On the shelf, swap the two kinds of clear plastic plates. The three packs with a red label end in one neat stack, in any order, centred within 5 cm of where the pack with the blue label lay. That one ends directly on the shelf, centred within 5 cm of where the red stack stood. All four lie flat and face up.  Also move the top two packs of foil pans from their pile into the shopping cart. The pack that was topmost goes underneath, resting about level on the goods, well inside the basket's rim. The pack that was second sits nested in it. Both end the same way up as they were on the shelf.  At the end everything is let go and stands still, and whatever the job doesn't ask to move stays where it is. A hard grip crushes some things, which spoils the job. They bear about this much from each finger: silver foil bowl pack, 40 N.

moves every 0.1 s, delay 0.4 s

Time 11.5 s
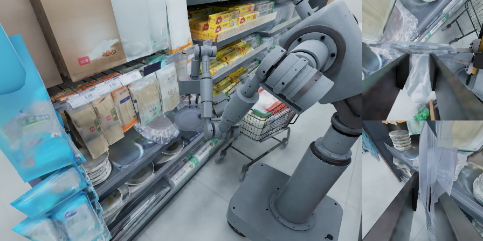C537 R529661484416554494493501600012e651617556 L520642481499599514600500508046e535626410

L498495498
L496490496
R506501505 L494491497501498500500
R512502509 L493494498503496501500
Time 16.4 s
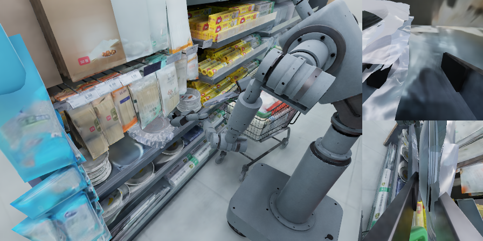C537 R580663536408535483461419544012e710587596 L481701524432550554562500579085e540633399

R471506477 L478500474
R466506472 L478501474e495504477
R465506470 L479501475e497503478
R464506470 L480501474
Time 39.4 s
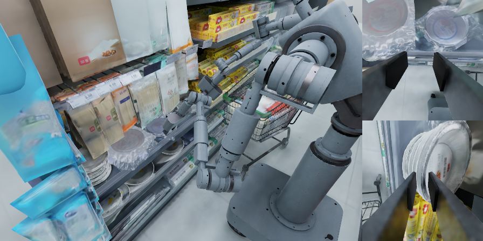C537 R535678554454584530430445546020e633574579 L485670461462587532565500576046e525631354

R500500500500500500495
R500501500500500500495
R500500500500500500505
hold
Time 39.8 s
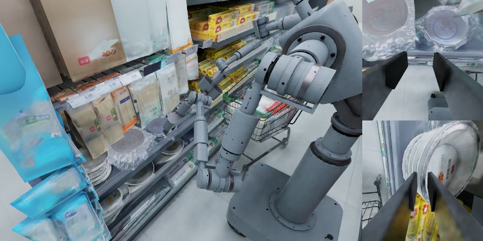C537 R535678554454584530430445546017e633574579 L485670461462587532565500576046e525631354

hold
R500492500500500499500
R500484500500500497500
R500474500501500495500
R500465500502500493500
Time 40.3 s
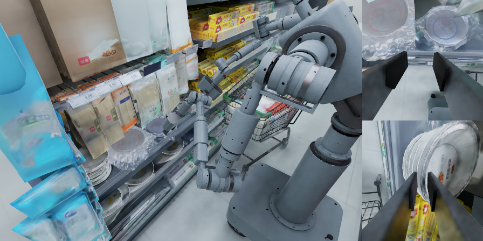C537 R535679554454584530430446546017e633573579 L485670461462587532565500576046e525631354

R501471499501500495500
R503481498
R512489491500503498500
R519494484500505496500
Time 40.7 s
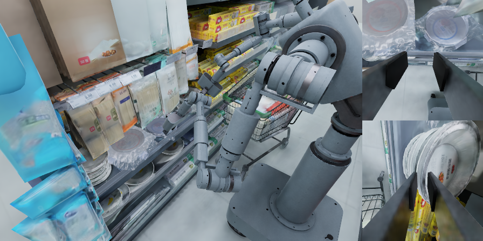C537 R536669554462587531425451545017e632568579 L485670461462587532565500576046e525631354

R528497472500507497500
R536498462500510499500
R539500455500511501500e493517487
R541501451500512502500e492523483
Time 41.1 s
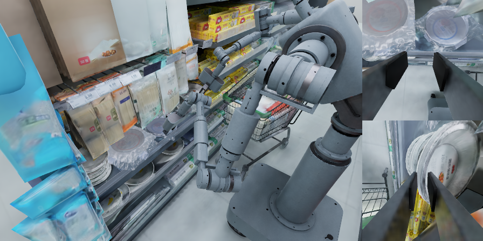C537 R541664551467588533425454548017e629564578 L485670461462587532565500576046e525631354

R542499450498516503500
R539494452498521504500
R537492460499524504500
R537492466498525503500
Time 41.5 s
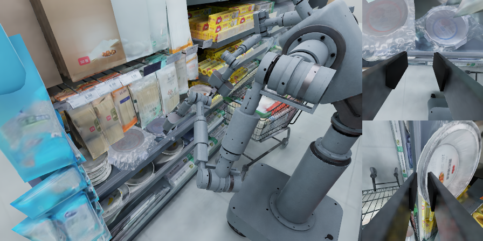C537 R558663533473588539436454561017e625569572 L485670461462587532565500576046e525631354

R535493482498524503500
R535495498499523502500e510524496
R536497516499521501500e519521511
R537500527499520501500
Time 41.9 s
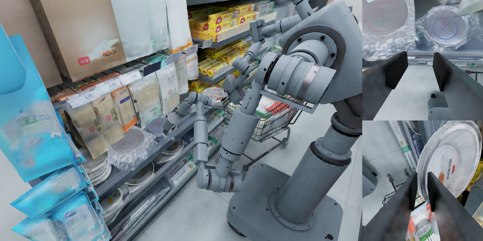C537 R575659517483588545466452581017e622579563 L485670461462587532565500576046e525631354

R537500539500520500500
R538500544500519500500
R539501547500518500500
R541501548500518499500
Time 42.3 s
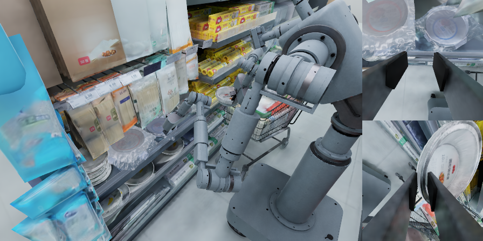C537 R591658521497588548496452588017e628586565 L485670461462587532565500576046e525631354

R544502547500516500500
R546503546501515500500
R549504544501513499500
R551504542501511500500
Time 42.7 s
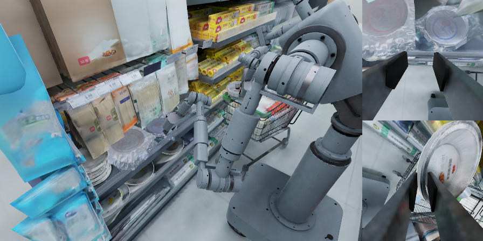C537 R607658541510588547520452586017e644587579 L485670461462587532565500576046e525631354

R554505540501510500500
R557506539501509500500
R558506538502508500500
R557506537501508499500
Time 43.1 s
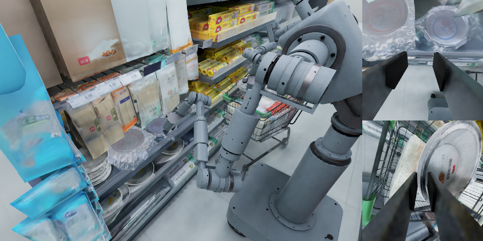C537 R627659559518588544537452580017e666584593 L485670461462587532565500576046e525631354

R559505539501509499500
R558505538502508500500
R559506538502508499500
R558506537501508499500
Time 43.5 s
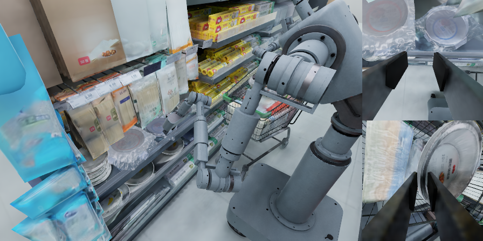C537 R651662575524587542547451574017e694576601 L485670461462587532565500576046e525631354

R549511532501507500500
R541516526501506499500
R527526516501504499500
R515534509
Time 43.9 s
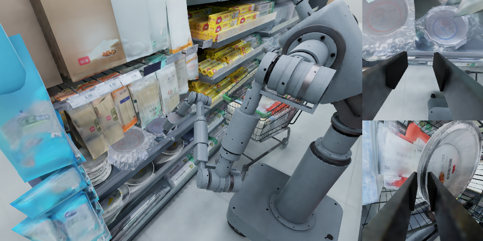C537 R675665591528587541555451568017e719566601 L485670461462587532565500576046e525631354

R509531504e491508502
R504525501e489507503
R501521500
R500519500
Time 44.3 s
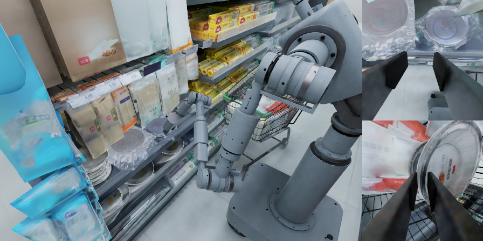C537 R687676600530586541558449564017e730561599 L485670461462587532565500576046e525631354

R501516501
R501514501
R500507500500500500529
R500501499500500500529
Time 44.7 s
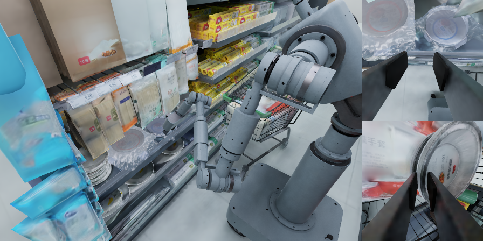C537 R687686600531586540558449564017e726565599 L485670461462587532565500576046e525631354

R500500500500500500514
hold
hold
hold
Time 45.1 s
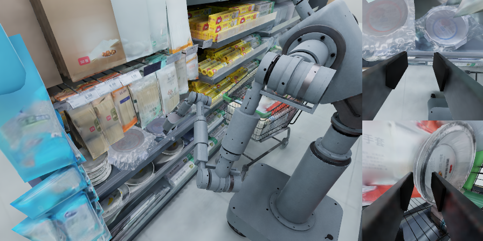C537 R687689601531586541558449564045e725567599 L485670461462587532565500576046e525631354

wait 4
R499495497
R497490495
R493481492
R490472489
R489464493
R490459498
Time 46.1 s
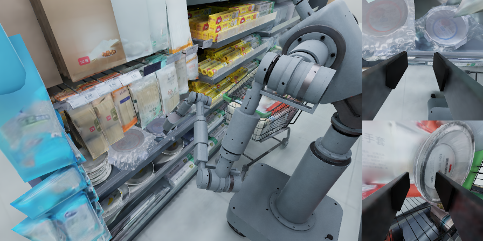C537 R687688599531586541557449564045e725567599 L485670461462587532565500576046e525631354

R493459502
R494460504
R496472504
R497484503
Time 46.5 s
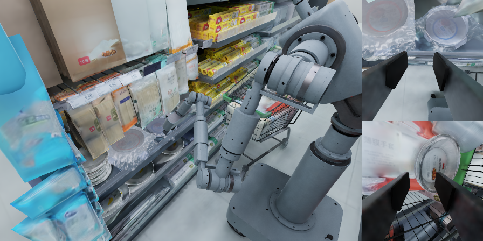C537 R684673596531586540558449564045e726562600 L485670461462587532565500576046e525631354

R499492502
R499498501e498494502
Re497495502
hold
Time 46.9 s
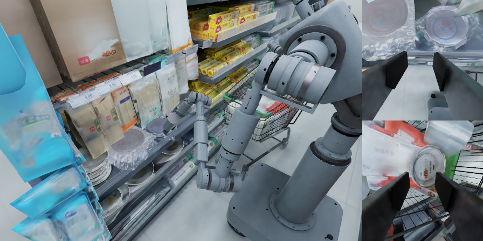C537 R682660597531586540558449564045e729556600 L485670461462587532565500576046e525631354

hold
hold
hold
hold
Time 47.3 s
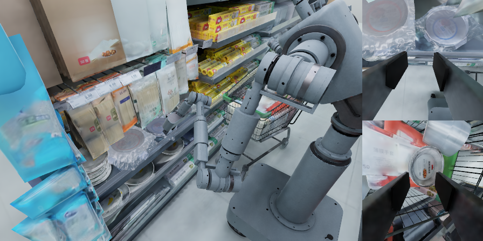C537 R682659598531586541558449564045e729555600 L485670461462587532565500576046e525631354

hold
hold
hold
hold
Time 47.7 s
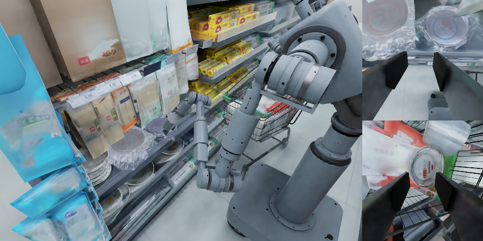C537 R682659598531586541558449564045e729555600 L485670461462587532565500576046e525631354

hold
hold
hold
hold
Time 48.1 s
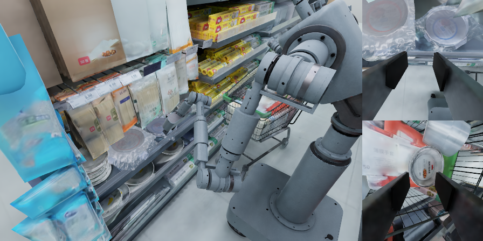C537 R682659598531586541558449564045e729555600 L485670461462587532565500576046e525631354

hold
hold
hold
hold
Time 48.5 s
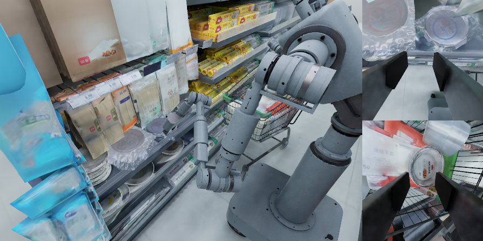C537 R682659598531586541558449564045e729555600 L485670461462587532565500576046e525631354

done
